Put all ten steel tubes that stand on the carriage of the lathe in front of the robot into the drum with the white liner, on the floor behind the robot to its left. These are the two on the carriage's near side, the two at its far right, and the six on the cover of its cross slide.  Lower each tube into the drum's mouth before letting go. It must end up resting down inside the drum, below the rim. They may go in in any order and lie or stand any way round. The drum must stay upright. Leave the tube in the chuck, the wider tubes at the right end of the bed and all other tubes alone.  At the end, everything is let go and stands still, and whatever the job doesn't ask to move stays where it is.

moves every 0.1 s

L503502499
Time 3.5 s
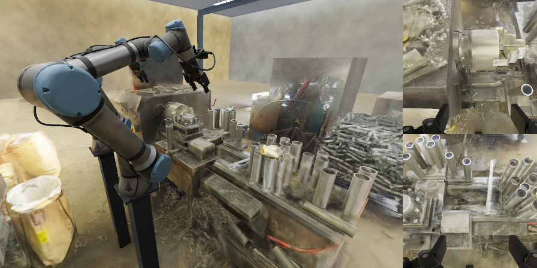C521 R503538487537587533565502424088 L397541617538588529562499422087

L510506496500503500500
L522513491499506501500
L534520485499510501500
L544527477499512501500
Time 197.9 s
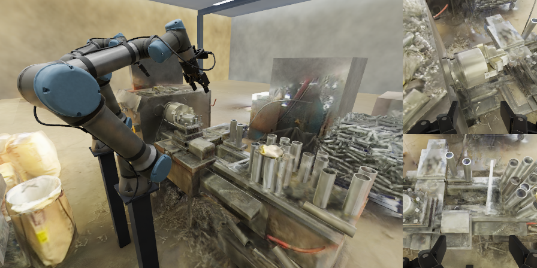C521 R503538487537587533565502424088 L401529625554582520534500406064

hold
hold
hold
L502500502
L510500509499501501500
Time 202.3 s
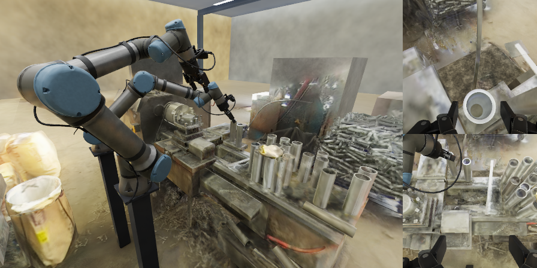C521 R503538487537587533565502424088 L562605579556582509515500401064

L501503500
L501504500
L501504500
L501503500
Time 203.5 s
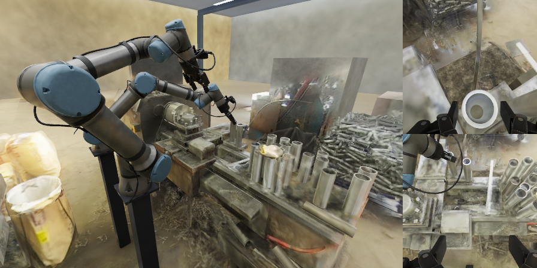C521 R503538487537587533565502424088 L563608580556582509515500401064

L501502500
hold
hold
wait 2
L500500500500500500460
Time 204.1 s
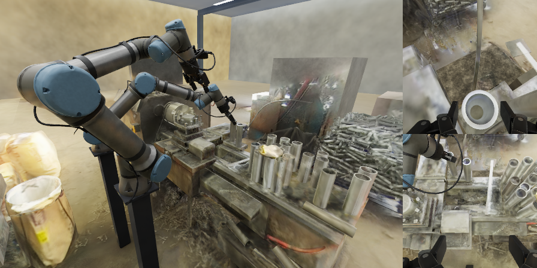C521 R503538487537587533565502424088 L563609580556582509515500401063

L500500500500500500460
L500499500500500500460
L500499500500500500460
L500499500500500500460
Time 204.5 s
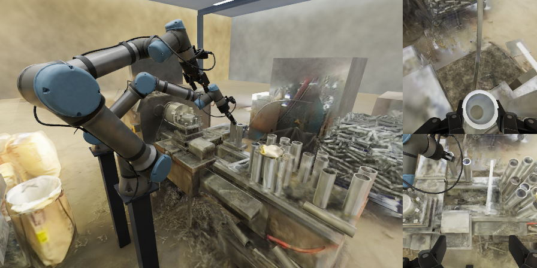C521 R503538487537587533565502424088 L563609580556582509515500401045

L500499500500500500460
L500494500
L500490500
L499476500
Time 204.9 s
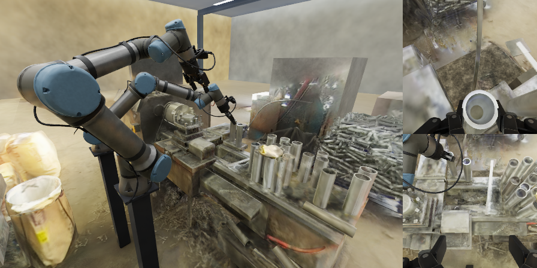C521 R503538487537587533565502424088 L563608580556583509515500401045

L499462500
L486448503
L474443505500499499490
L459445508500498499490
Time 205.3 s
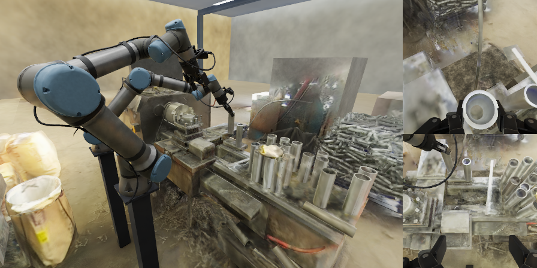C521 R503538487537587533565502424088 L557591581556582509516500401045

L454451509500497499490
L447457511500497500490
L446458511500497500490
L445460511500496500490
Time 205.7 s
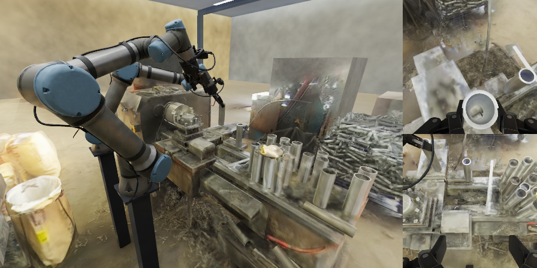C521 R503538487537587533565502424088 L538576584555582511520500402045

L445461510500496499490
L444462511500496499490
L443462511500496499490
L444462511500495500490
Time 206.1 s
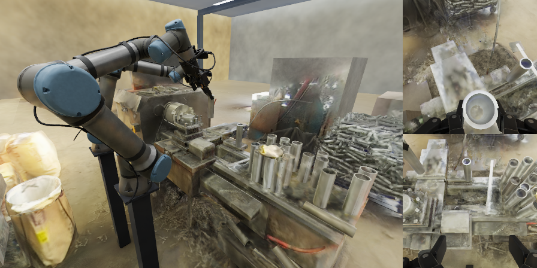C521 R503538487537587533565502424088 L518563588555582514525500403045

L444463510500495500490
L444464511500494500490
L443464511500494499490
L443463510500494499490
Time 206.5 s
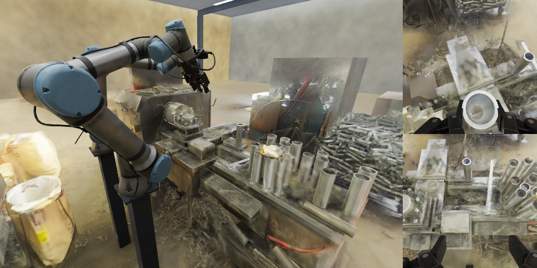C521 R503538487537587533565502424088 L498550592554582518532500405045

L443463510501495500490
L444464510501494500490
L443464511500494500490
L443464511500493500490
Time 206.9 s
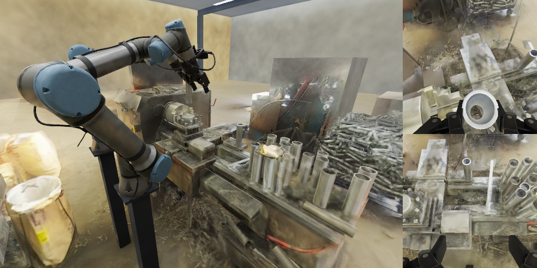C521 R503538487537587533565502424088 L477537596552582522539500408045

L443464510500494500490
L444465510500493500490
L443465510500493499490
L444464510500493499490
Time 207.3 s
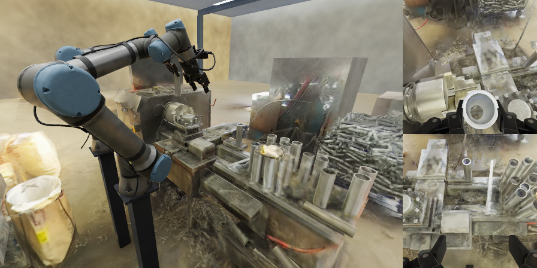C521 R503538487537587533565502424088 L457524600550582527547500412045

L444463510501493499490
L444463510501493500490
L444463510501493500490
L444463510500492500490
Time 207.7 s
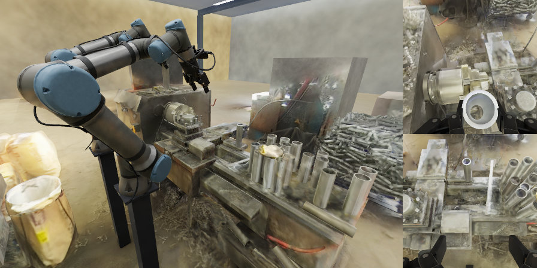C521 R503538487537587533565502424088 L439513603548582531554500416045

L444464510500492500490
L444464510500492499490
L444464510501492499490
L444464510501492499490
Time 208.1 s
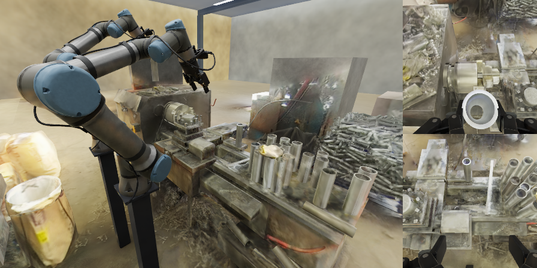C521 R503538487537587533565502424088 L416499608544582536564500423045

L444464509501492500490
L453469508500493500490
L462475506500494500490
L480486503500497500490
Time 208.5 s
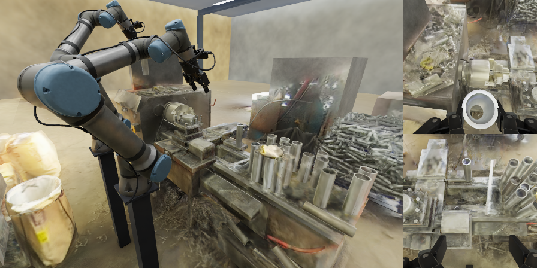C521 R503538487537587533565502424088 L400488611541582540570500429045

L491494501
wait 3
L498501503500499500490
L493504513500496500490
L484510528499492501490
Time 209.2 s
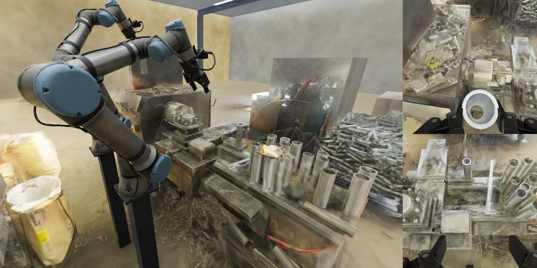C521 R503538487537587533565502424088 L397488613539582541572500431045

L472516544498488501490
L459523556496484501490
L445528565496480501490
L430534570495476501490
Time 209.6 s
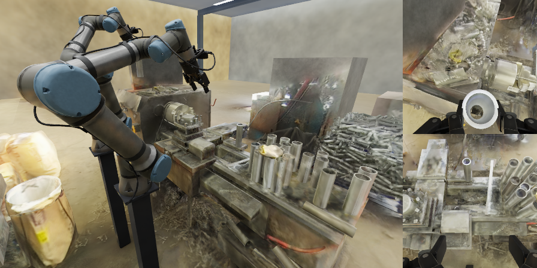C521 R503538487537587533565502424088 L381497634529585545585498448045

L414539571495473501490
L398544567494471501490
L382548560493469501490
L368553548493467500490
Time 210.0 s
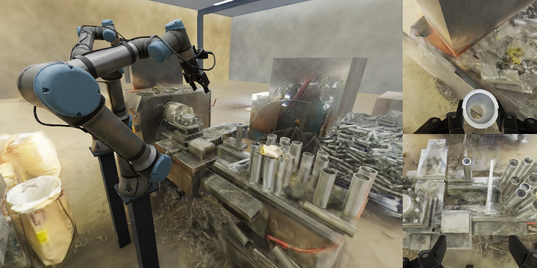C521 R503538487537587533565502424088 L343513658511588546598497483045

L357557532493466500490
L407538515496478500490
L403540503495477499490
L387547490495473498490
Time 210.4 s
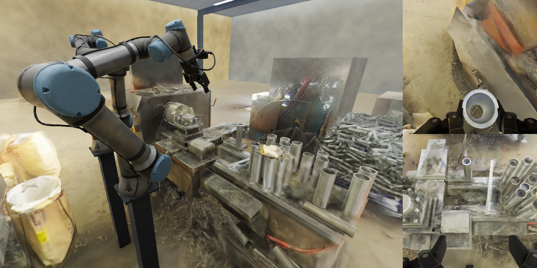C521 R503538487537587533565502424088 L303529664497591541599496516044

L398542489495477499490
L403542476495477499490
L394549461495474498490
L405544462495476498490
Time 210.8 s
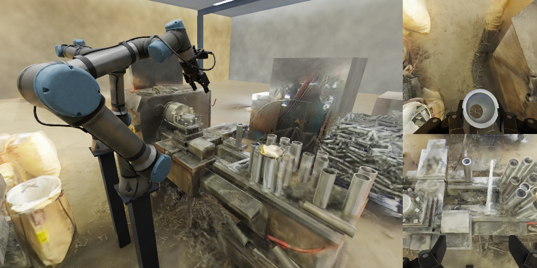C521 R503538487537587533565502424088 L262546653486594532588496548044

L415542453496478498490
L411548437496475497490
L421542442496478498490
L434541438497479497490
